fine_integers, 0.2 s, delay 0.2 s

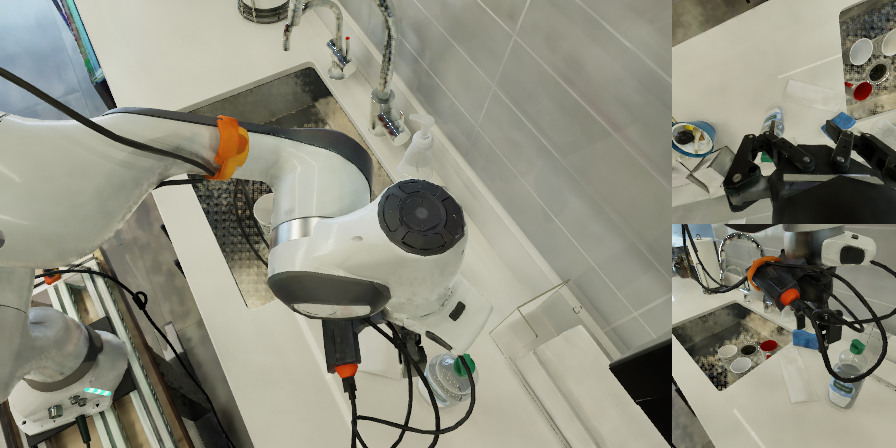R 488 -302 227, 7 -3 -100, 39 92 0, 87. Camera 314 -414 895, 24 40 -88, 86 -52 0
48791,-30238,22708,6103,30097,-234,8663

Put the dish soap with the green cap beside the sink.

51947,-36614,27897,6714,29874,-201,8724
